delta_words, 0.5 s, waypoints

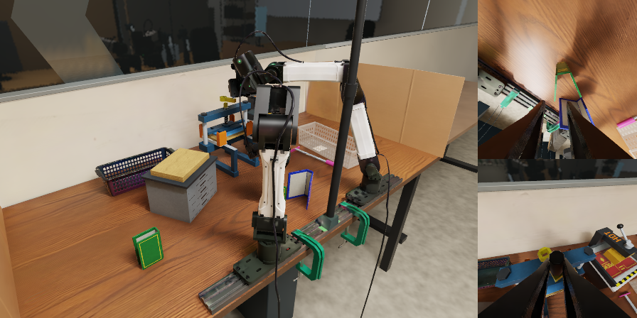R -21 311 1152, -42 37 83, 89 2 45, 18. L 122 496 837, 1 100 0, 12 0 99, 33. Camera 646, 0 47 88, 100 1 0

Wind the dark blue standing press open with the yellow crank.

R right 6 down 6 away 5 tipright 1 close 18 L right 0 tipaway 0 close 1
